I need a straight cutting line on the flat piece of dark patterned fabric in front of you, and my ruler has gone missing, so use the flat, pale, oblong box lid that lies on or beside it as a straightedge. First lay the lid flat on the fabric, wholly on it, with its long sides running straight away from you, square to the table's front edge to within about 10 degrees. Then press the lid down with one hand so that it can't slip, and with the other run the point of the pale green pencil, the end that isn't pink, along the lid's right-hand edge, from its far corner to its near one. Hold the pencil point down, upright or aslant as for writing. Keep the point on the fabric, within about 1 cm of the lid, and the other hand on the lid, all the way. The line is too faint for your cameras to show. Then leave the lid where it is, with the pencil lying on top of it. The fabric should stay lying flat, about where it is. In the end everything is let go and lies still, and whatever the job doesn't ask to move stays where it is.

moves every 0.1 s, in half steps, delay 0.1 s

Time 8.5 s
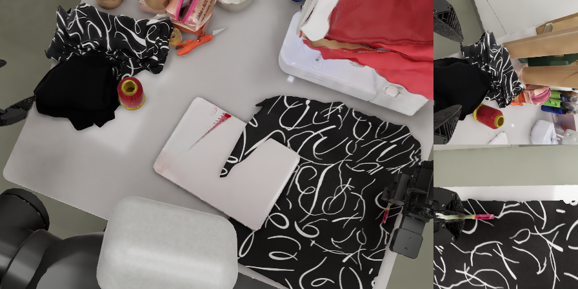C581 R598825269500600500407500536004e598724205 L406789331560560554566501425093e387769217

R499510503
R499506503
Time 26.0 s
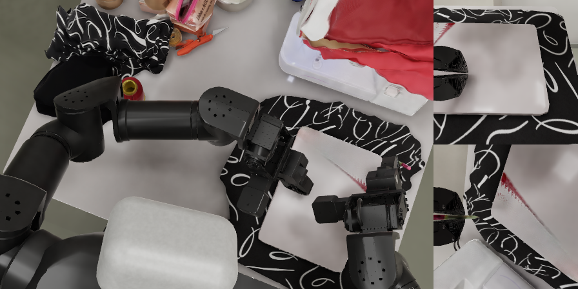C581 R598810289540576550469460586004e594735178 L551822272540587469420549534000e441761296

R500522504 L497518504
R502512504 L497512504
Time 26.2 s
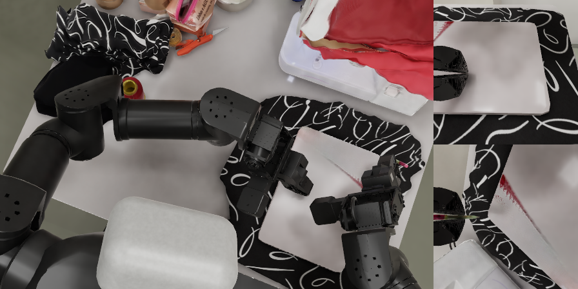C581 R598812289542576550465463586004e594736179 L551823272540586469420549534000e441761297

L497510504
L495510504
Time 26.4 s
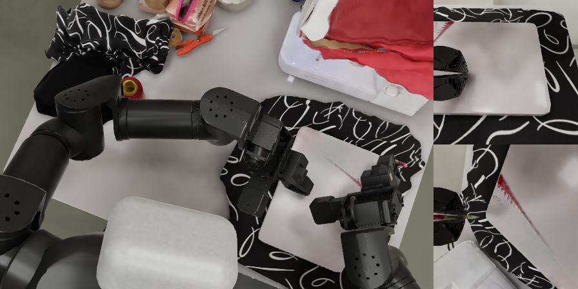C581 R598814289542576550465463586004e594737179 L551823272540586469420550534000e441761297

L495510504
L495510504
L495510504
L495510504
L495510504
R499508498 L495510504
R498522496 L495510504
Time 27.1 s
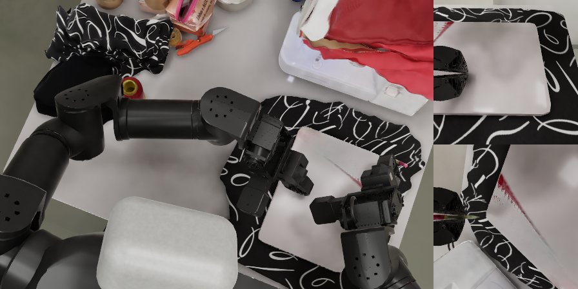C581 R599813290542576550465463586004e594737179 L551823272540586469420550534000e441761297

R497526495 L495510504
R497522495 L495510504
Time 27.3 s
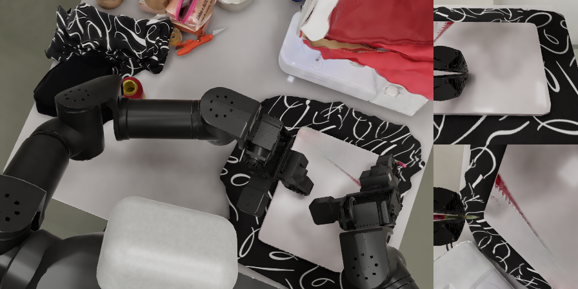C581 R598816290542576550464463586004e593738180 L551823272540586469420550534000e441761297

R501512497 L495510504
R501510497 L495510504
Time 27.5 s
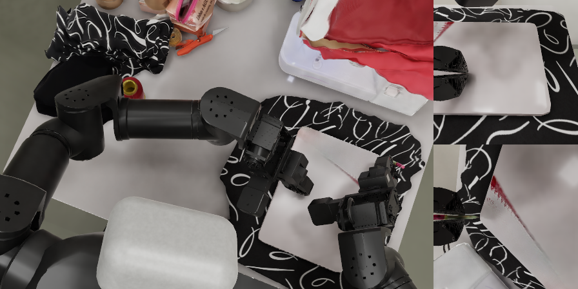C581 R598817289542576550465463586004e593739180 L551823272540586469420550534000e441761297

R501510497 L495510504
R499512498 L495510504
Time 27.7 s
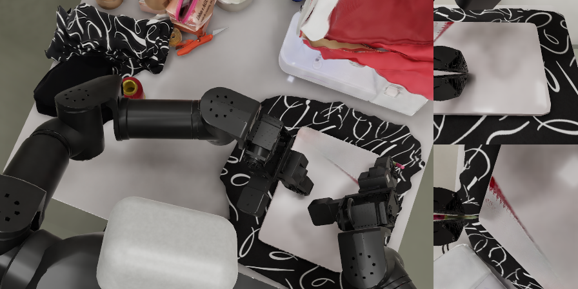C581 R598818289542576550465463586004e593739180 L551823272540586469420550534000e441761297

R499512498 L495510504
R499508498 L495510504
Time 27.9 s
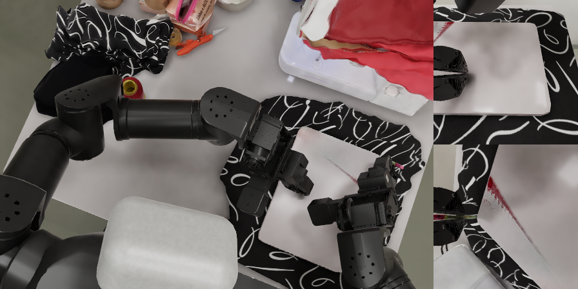C581 R598819289542576550465463586004e593739180 L551823272540586469420550534000e441761297

R498506492 L495510504
R496504486 L495510504
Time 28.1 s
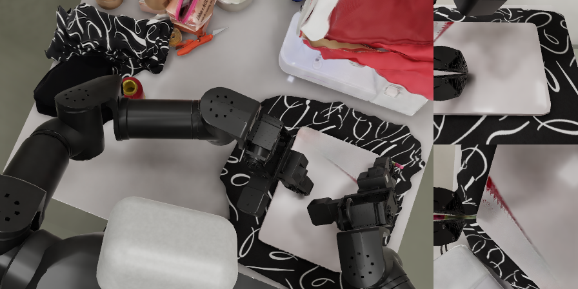C581 R598819289542576550465463586004e592740180 L551823272540586469420550534000e441761297

R489504472 L495510504
R484506461 L495510504
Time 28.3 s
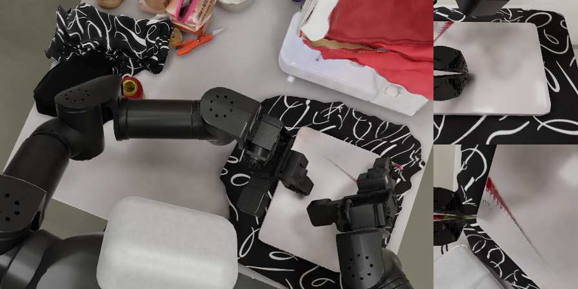C581 R598819288542575551465462585004e593739179 L551823272540586469420550534000e441761297

R478508448 L495510504
R476510439 L495510504
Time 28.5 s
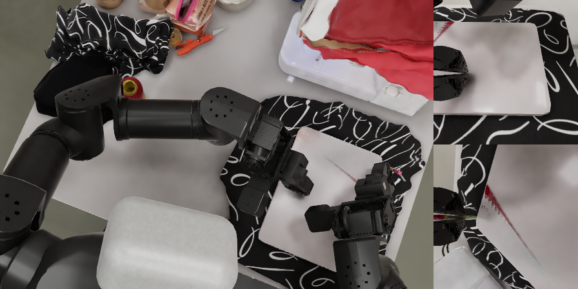C581 R596819285542575551465462585004e593738177 L551823272540586469420550534000e441761297

R473510433 L495510504
R471510434 L495510504
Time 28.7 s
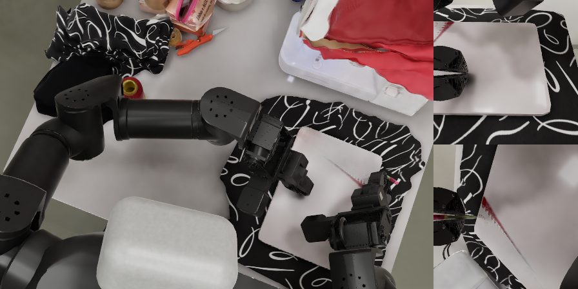C581 R594818279542575551465462585004e593736173 L551823272540586469420550534000e441761297

R471510434 L495510504
R471510434 L495510504
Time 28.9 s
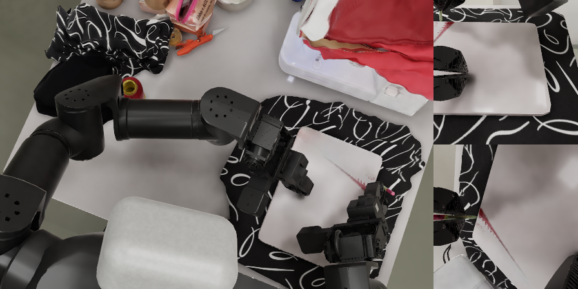C581 R592818274542575551465462585004e593734171 L551823272540586469420550534000e441761297

R473510433 L495510504
R471510434 L495510504
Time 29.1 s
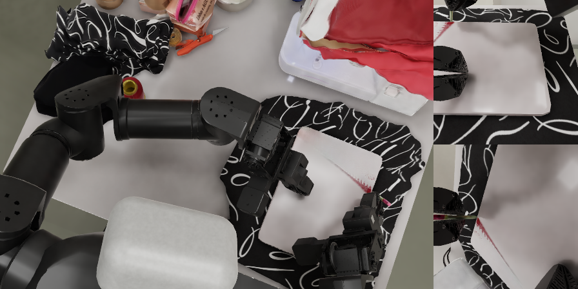C581 R590818269542575551464461585004e593732168 L551823272540586469420550534000e441761297

R473510433 L495510504
R473510433 L495510504
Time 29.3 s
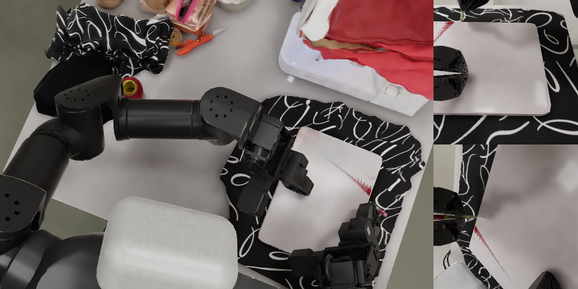C581 R587818263542575551464461585004e592730165 L551823272540586469420550534000e441761297

R473510433 L495510504
R470510432 L495510504
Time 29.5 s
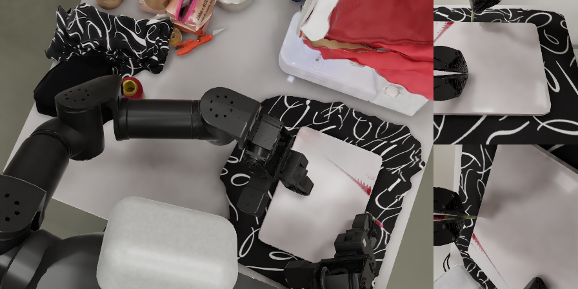C581 R585818258542574552464461585004e592728163 L551823272540586469420550534000e441761297

R472510431 L495510504
R472510431 L495510504
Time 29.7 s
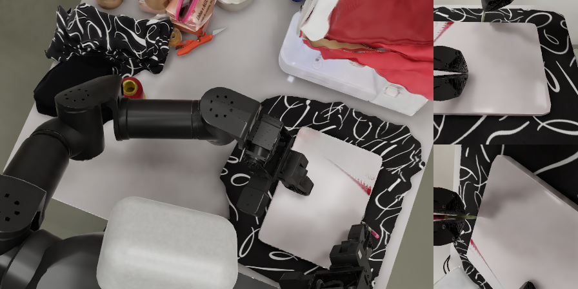C581 R582818251542574552464461585004e592726161 L551823272540586469420550534000e441761297

R472510431 L495510504
R472510431 L495510504
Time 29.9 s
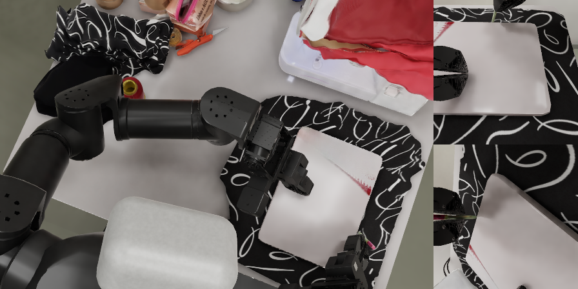C581 R580818247542574552464461585004e591725160 L551823272540586469420550534000e441761297

R474510430 L495510504
R474510430 L495510504
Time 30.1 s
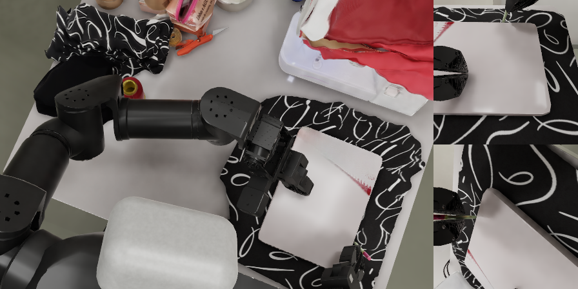C581 R578818241542574552464461585004e591724158 L551823272540586469420550534000e441761297

R474510430 L495510504
R472510431 L495510504
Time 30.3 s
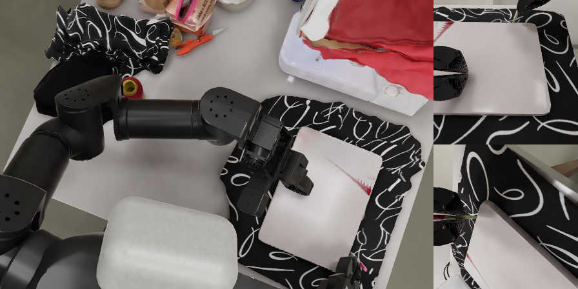C581 R575818236542574552464461585004e590723157 L551823272540586469420550534000e441761297

R476510439 L495510504
R481510445 L495510504
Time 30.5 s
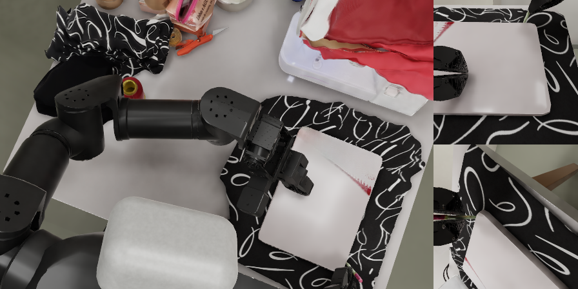C581 R573818231542574552464461585004e590723156 L551823272540586469420550534000e441761297

R489508457 L495510504
R492508468 L495510504
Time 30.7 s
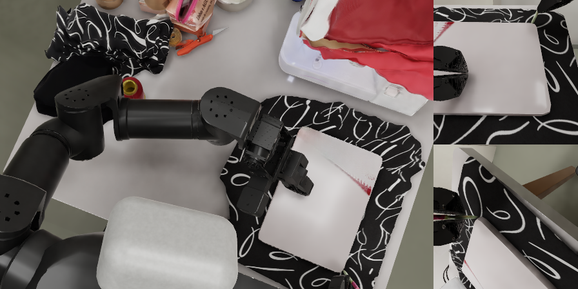C581 R571818227542575552464461585004e589723155 L551823272540586469420550534000e441761297

R497496479 L495510504
R500482487 L495510504
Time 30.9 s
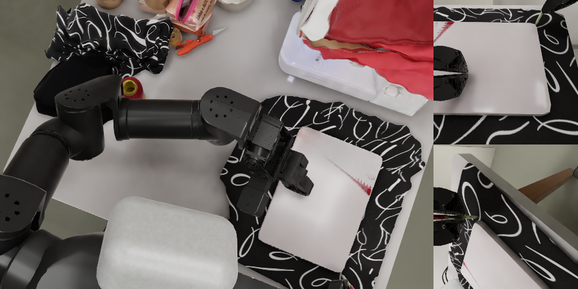C581 R571819225542575551464462585004e589722155 L551823272540586469420550534000e441761297

R502466490 L495510504
R503460496 L495510504
